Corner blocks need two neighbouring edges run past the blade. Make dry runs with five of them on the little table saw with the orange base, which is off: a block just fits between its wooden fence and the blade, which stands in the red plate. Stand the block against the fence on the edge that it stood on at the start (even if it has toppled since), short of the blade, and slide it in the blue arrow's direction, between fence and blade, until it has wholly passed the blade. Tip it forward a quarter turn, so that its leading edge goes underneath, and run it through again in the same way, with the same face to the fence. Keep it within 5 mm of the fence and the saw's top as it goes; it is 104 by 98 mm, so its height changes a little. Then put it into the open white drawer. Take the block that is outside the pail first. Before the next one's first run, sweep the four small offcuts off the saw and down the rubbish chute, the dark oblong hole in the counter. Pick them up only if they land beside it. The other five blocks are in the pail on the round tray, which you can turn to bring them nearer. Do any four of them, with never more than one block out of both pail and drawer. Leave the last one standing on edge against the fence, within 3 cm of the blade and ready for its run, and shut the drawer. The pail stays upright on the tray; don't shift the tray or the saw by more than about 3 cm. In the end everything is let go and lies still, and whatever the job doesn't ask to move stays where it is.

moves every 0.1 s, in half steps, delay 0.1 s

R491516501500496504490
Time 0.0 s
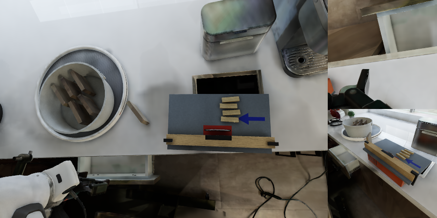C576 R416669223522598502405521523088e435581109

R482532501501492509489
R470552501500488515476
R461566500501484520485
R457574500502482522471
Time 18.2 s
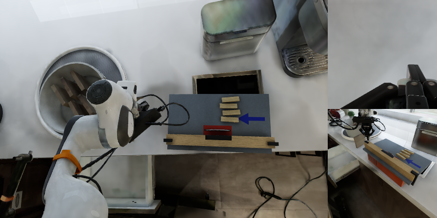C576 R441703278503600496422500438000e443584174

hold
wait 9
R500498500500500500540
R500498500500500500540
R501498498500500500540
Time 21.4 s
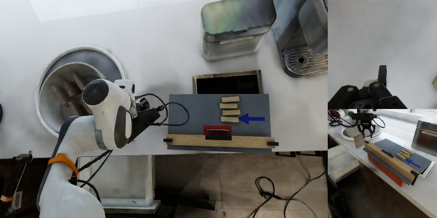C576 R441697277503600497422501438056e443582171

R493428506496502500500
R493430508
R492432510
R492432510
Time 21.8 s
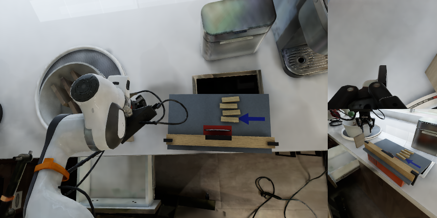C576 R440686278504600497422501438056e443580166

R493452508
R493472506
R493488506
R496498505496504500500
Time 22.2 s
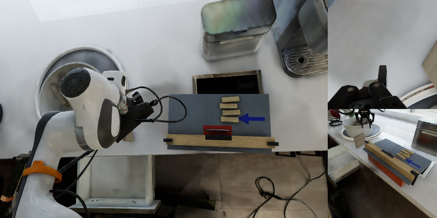C576 R440680278504600497422501437056e443580165

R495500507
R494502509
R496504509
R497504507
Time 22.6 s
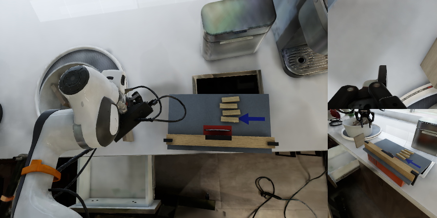C576 R440679278504600496421501438056e443580165

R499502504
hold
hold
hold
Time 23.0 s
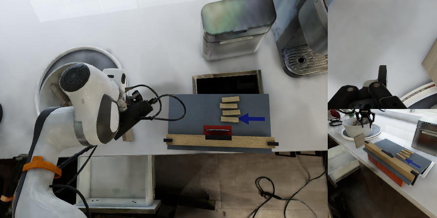C576 R440680279504600496421500439056e443580167

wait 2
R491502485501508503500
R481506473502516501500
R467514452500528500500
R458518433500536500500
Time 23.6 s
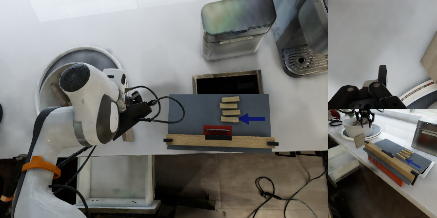C576 R437680278503600495417499445056e443580165

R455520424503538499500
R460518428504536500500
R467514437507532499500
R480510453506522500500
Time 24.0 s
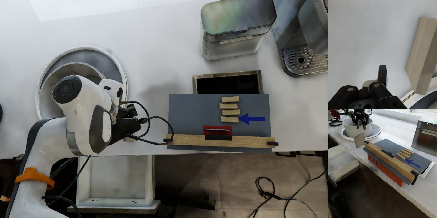C576 R431683269502600492408499462056e442579161

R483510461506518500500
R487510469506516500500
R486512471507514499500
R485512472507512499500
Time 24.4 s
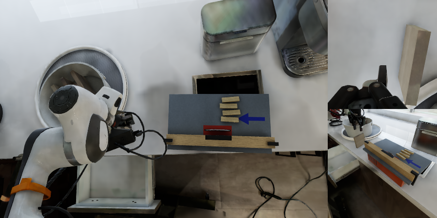C576 R429684265502600492405499469056e442578158

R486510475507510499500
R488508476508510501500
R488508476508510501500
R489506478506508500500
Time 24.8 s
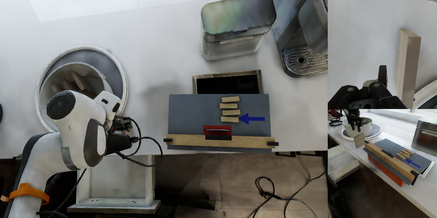C576 R427685262502600492403499475056e442577156

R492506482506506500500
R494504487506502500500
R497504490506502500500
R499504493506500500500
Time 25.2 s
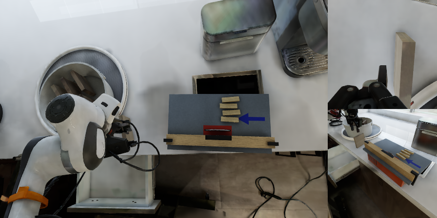C576 R426685261501600492403499478056e441577155

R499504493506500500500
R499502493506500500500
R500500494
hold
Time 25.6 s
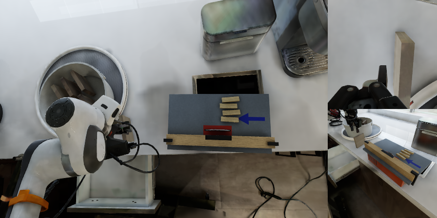C576 R426686260501600494402500478056e441577153

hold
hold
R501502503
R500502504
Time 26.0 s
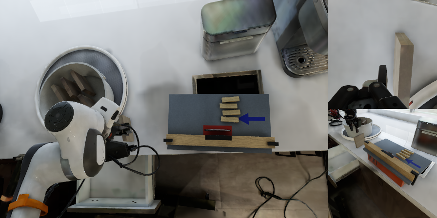C576 R426685259501600495402500478056e442576152

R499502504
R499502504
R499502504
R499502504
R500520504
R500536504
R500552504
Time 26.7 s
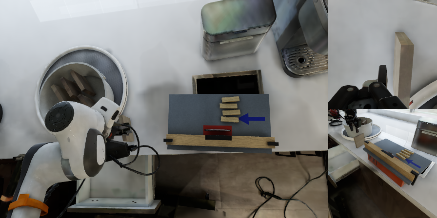C576 R426687260501600496402500478056e442577153

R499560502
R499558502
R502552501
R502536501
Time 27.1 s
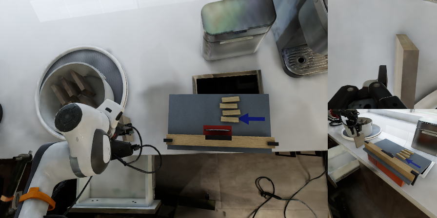C576 R426694260501600495402499478056e441577156

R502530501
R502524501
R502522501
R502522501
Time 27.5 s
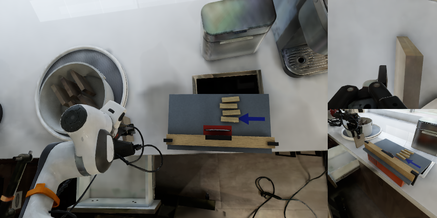C576 R425699260500600495402499478056e441578159

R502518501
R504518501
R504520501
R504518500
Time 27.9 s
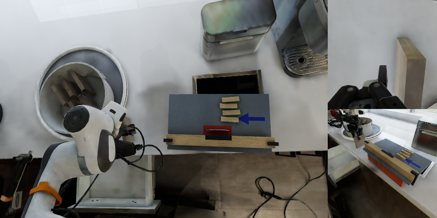C576 R425701260500600495402499478056e441578160

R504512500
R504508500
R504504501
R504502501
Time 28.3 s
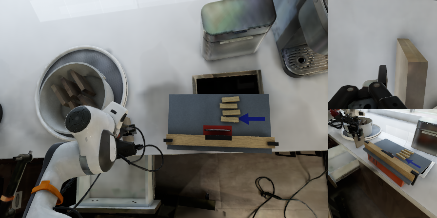C576 R425703260500600495402499478056e441578161

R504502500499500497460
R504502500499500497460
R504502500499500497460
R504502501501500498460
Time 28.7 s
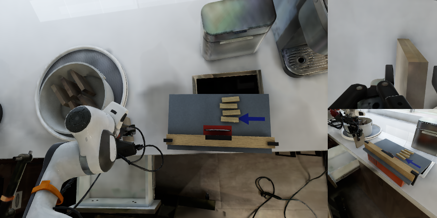C576 R425703260500600495402499478035e441578161

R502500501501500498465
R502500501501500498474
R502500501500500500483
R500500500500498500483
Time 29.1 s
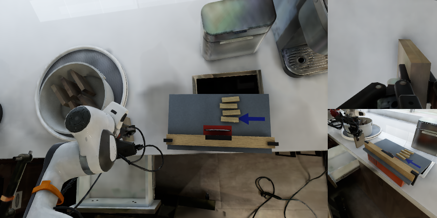C576 R426703260501600495402500478017e441578161

R500500500500498500483
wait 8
R500480500
R500460500
R504422500
R509388499500496500490
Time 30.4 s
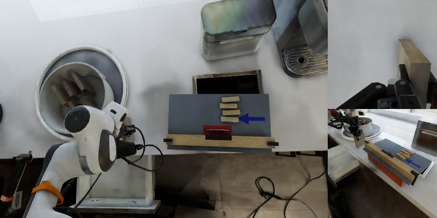C576 R426701261501600495402500478017e441578159

R517352496498494499490
R522334494497492501490
R532336491497488501490
R539348490497486501490
